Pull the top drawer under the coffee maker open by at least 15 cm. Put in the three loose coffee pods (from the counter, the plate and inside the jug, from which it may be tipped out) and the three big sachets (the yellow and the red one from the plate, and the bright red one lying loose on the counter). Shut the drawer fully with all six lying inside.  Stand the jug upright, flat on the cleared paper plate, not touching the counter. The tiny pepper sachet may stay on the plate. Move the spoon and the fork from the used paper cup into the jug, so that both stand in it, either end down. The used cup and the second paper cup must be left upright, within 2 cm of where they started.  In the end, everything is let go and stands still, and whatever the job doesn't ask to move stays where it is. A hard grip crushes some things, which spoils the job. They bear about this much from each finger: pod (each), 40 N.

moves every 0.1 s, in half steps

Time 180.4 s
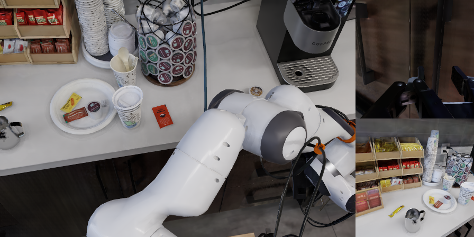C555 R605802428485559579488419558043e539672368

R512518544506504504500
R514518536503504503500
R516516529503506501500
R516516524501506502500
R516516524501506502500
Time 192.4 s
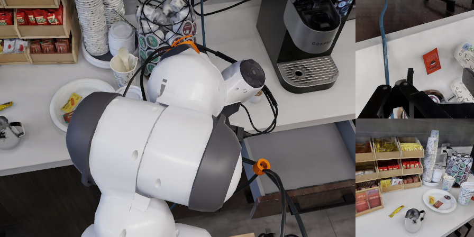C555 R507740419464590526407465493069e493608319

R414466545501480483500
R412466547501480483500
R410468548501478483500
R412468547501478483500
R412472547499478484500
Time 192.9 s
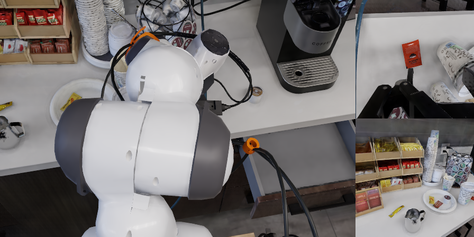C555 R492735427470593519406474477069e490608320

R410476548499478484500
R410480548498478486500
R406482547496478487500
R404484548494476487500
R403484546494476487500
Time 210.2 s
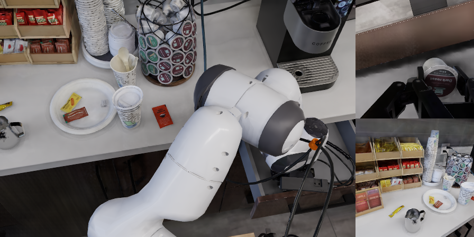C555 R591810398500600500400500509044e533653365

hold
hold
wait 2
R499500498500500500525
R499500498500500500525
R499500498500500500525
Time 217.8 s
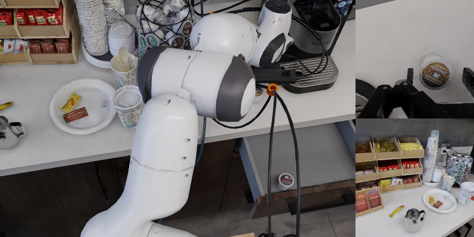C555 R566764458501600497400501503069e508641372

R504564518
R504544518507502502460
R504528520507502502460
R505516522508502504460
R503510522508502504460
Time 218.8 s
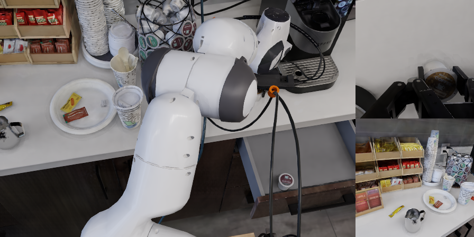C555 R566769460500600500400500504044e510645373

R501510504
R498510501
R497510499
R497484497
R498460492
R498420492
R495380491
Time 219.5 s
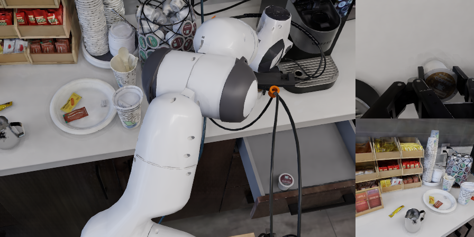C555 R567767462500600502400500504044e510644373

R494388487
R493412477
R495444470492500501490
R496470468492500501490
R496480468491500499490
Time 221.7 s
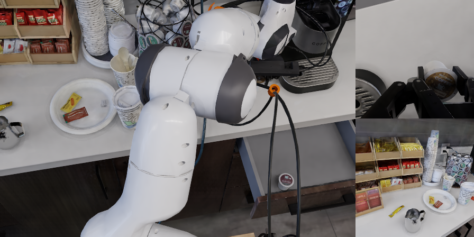C555 R565754460500600500400500504044e508637368

R502502506
R502502506
R501504504
R501504504
R501504502
hold
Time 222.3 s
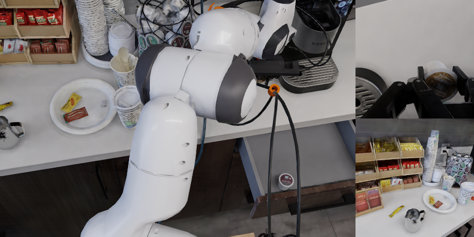C555 R566754460500600500400500504044e508637369

hold
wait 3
R510488474
R521478449
R530472429
R531476408501500502490
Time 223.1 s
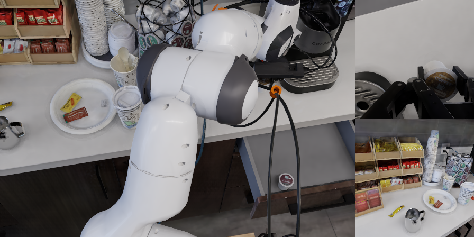C555 R570753457501600500400501505044e509636367

R526482393
R521490390
R517502389
R513512391501498504490
R511516396
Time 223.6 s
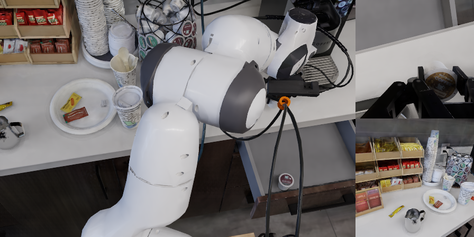C555 R577755441501600499400501507044e511631361

R510526400
R510534402
R508536409
R507546416503500503490
R507552424
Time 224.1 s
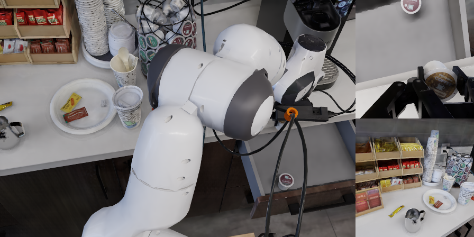C555 R583763426501600498400502507044e513630359

R506554433
R506568446
R507580456
R505584465
R505592475503500503490
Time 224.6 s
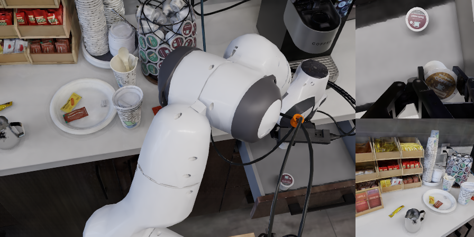C555 R586776416501600498400501508044e518634360

R505596484
R506592492
R507594502
R509594508505500503490
R509588510505500503490
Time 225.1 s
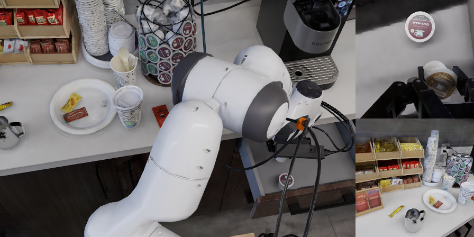C555 R586792414501600498400502508044e523643365

R507566510
R505556509
R505546509506500504490
R502542508506500504490
R502538506
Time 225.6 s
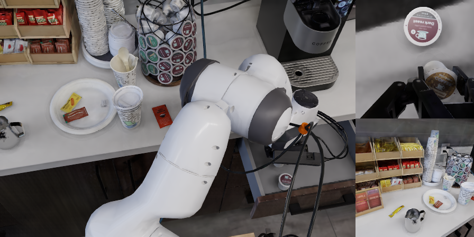C555 R587803415501600498400501509044e527651369

R501532504
R501528504
R501524504
R501522504
R501522502
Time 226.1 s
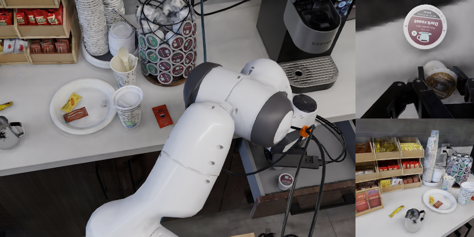C555 R587808415501600498400501509044e529655370

R499518503
R499514503
R499508503
R499502503
hold
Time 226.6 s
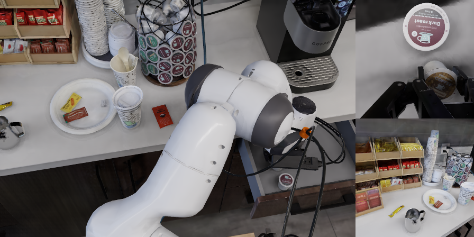C555 R587810415501600498400501509044e529657370

hold
hold
hold
hold
hold
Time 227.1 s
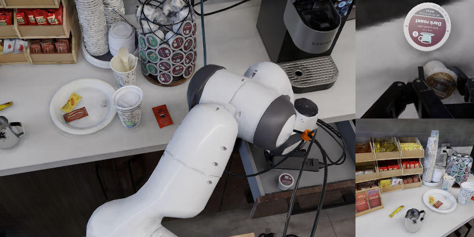C555 R587811416499600500400499509044e530657370

hold
hold
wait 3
R499498498499500498518
R499498498499500498518
R499498498500500500518
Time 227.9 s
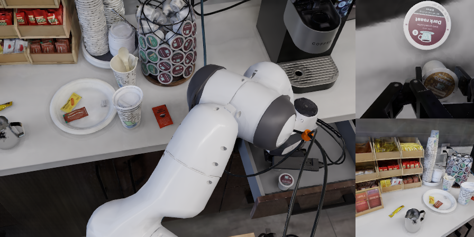C555 R587811416500600501400500508049e530657370

R497498497498500501512
hold
hold
hold
hold
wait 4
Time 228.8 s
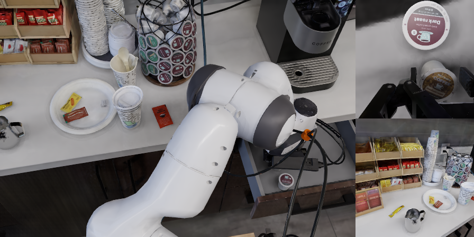C555 R587811416500600500400500508062e530656370

R499452496
R499404496498504501500
R477370493500512500500
R453352486500518500500
R419364476498522501500
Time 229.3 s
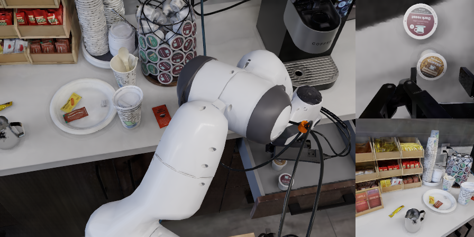C555 R586795416500600501401500513062e524645366

R394382465499522503500
R387410461498522501500
R392430459498520501500
R406444463498518501500
R414452469499516498500
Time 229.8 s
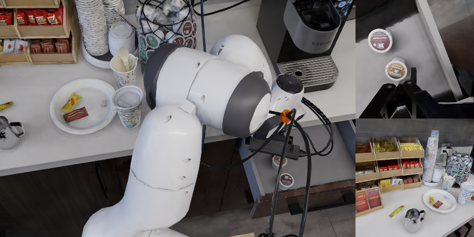C555 R568781412498600500403498525062e512630359

R420454473501516496500
R423458476501516496500
R420458482503516495500
R419458484503516495500
R424460487504514492500
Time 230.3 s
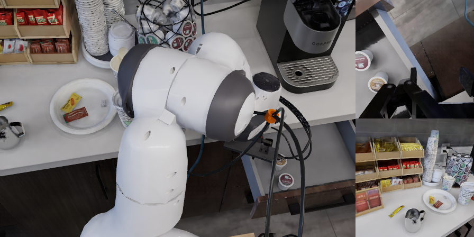C555 R549774407497600498406498535062e502621351

R423460489504514492493
R422460492504516494493
R422460494504516494494
R421460496504516494500
R420462499506516494500
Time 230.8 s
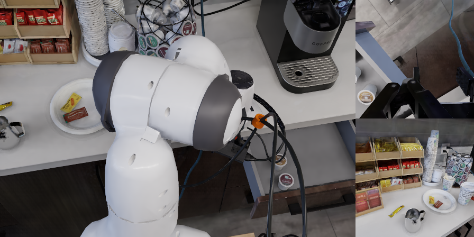C555 R533769404498600497410499544054e496615343

R423462502506516494500
R421464502507516496500
R420464505507516496500
R422464506507516496500
R420464507507516496500
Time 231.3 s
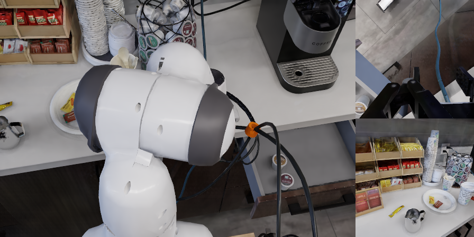C555 R516765402499600497415500552054e492611334

R416464506505516496500
R416466506506516498500
R411464505506516498500
R411464504504516499500
R415464502504516499500
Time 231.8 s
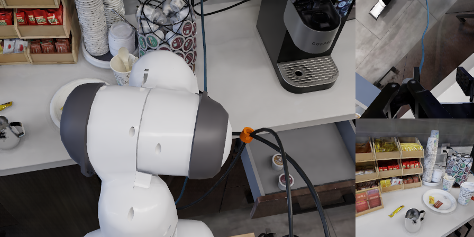C555 R499761401499600499420500560054e490609326

R413464503501516497500
R413464503501516497500
R415464504501516497500
R412466507503516497500
R411466510503516497500
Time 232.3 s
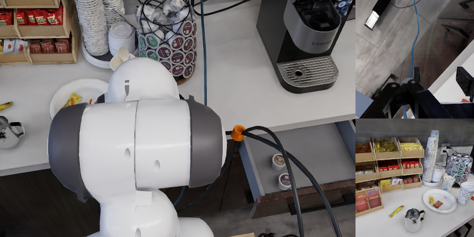C555 R482757400499600499427500568054e488608320

R413468511503516497500
R411470518501516497500
R409470525502516499500
R409472531502516499500
R407474545500516500500
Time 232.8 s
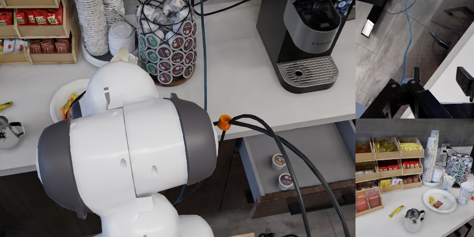C555 R466753401500600500433500574054e485608318

R406478553500518500500
R408484561500518500500
R411494571498518501500
R413504581496518501500
R418508583496518501500
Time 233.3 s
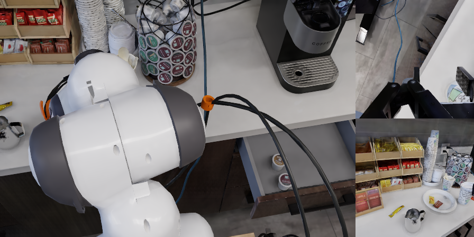C555 R452750408500600502440499580054e482608323

R418514592496518501500
R420518597496518499500
R424518598496516499500
R428524601497516499500
R431528604497516499500
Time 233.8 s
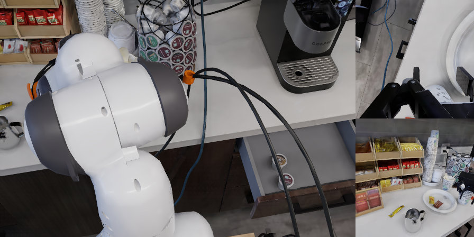C555 R440751421499600501449499586054e477612336

R434530603497516499500
R434536603497516499500
R436540602497516499500
R441542597497516497500
R454538580499512496500
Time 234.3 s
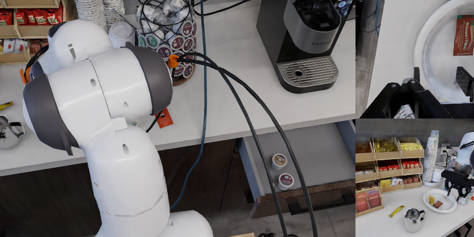C555 R431755434499600500457499590054e471619348

R461540567499508496500
R466540557
R470538550
R475536546
R477532541
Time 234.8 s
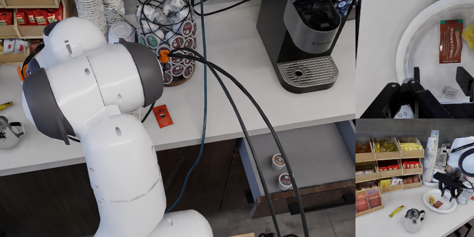C555 R426761440499600500459500591054e468624355

R481528540
R483526537
R482524535
R484524535
R485522532
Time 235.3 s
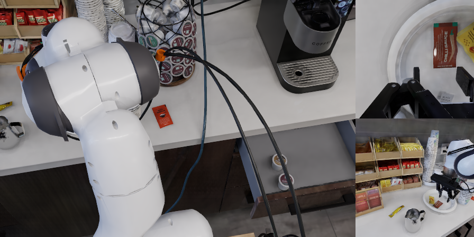C555 R424764442499600500459500591054e466627358

R488518529
R490514526
R492512526
R493510523
R495510523
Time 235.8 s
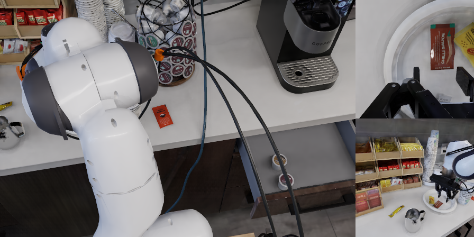C555 R423764444499600500459500591054e466628360

R494510521
R495510518
R495508512
R498506507
hold
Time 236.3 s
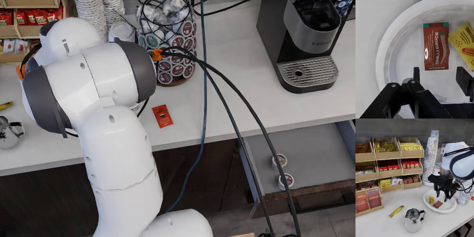C555 R422766446500600500460500592054e465630361

hold
R501496497
R501496497
R501496497
R501496497
R501496497
R501496497
R501496497
R501496497
R501496497
R501496497
R501496496
R501498496
R501500496
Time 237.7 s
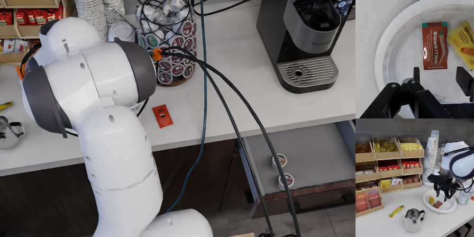C555 R422766446500600500460500592054e465630361

R501500496
R501500496
R502506499500498500500
R501512502
R500516506500494500500
R499520511501494502500
R498524513501492502500
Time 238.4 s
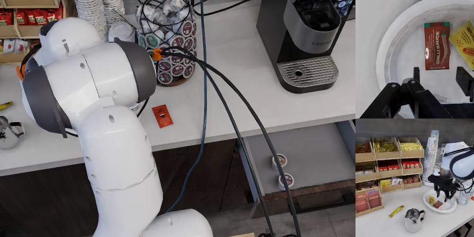C555 R423766446501600500459501591054e465630362

R497530518501492502500
R498534520501490502500
R497536524501490502500
R495532529503492503500
R493534532503494503500
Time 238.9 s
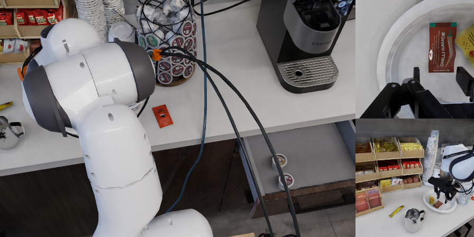C555 R423769445501600498456502590054e464631363

R493534530503494503500
R493536530503494503500
R493538530505496503500
R493538530506496504500
R492540528506496504500
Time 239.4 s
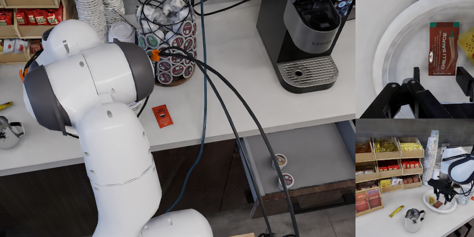C555 R423772445502600498456503590054e464633364

R492540528506496504500
R492538526503496503500
R492538528503496503500
R492538528503496503500
R500500500500500500500
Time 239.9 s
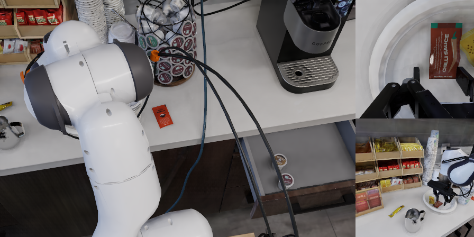C555 R423774446501600498456502590054e463634365

R500500500
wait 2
R500500500
R500498500
R500498500500500500460
R500498500500500500460
R500498500500500500460
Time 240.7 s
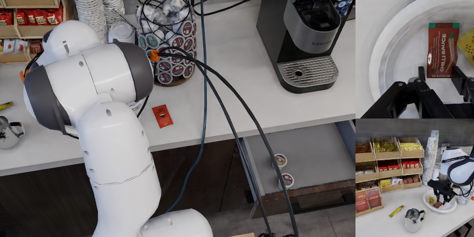C555 R423773446502600499456502590037e463634365

R502502499500500500460
R501504497500500500468
R501504497500500500477
R499504498500500500487
R499504498
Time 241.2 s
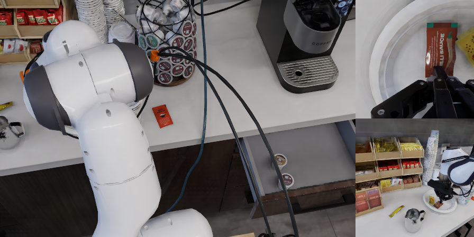C555 R423773446502600498456502590000e463633365

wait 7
R500478500
R500452500
R500408500
R500366500
R500382500
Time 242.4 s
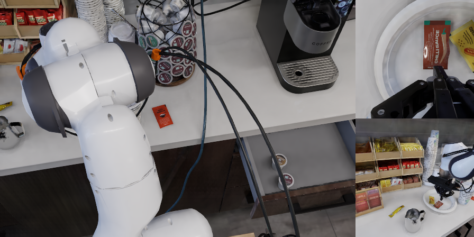C555 R423764447502600499456502590000e464630362

R499414496
R498456492
R498484492
R498494494
R497492499
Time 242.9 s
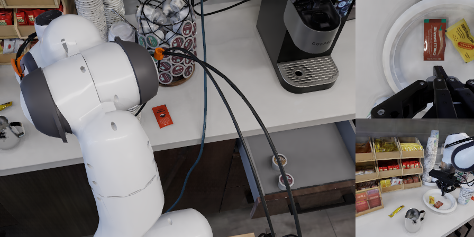C555 R423757446502600499456502590000e466626357

R496490501
R497490503
R497490503
R497494505
R499496504
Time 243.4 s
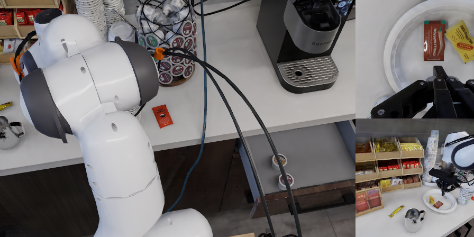C555 R423756445502600499456502590000e466626357

R499500504
R501502504
R501502504
R501502504
R501504502
R499504503
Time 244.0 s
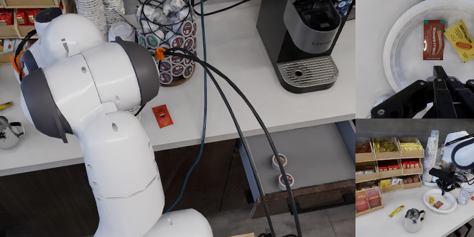C555 R423756446502600499456502590000e466626357

R499504503
R499504503
R499504503
R499504503
R499504503
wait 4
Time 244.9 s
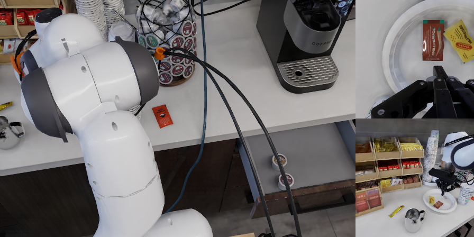C555 R423756446502600498456502590000e466626358

hold
hold
R500520500501500502540
R500540500501500502540
R500540500501500502540
R497546505503500503540
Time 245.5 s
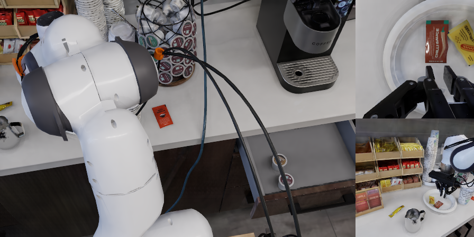C555 R423760445502600497456504590025e466627359

R494546508506500504534
R495542510506500504526
R495534510506500504517
R496528508506500504508
R497524509505500503500
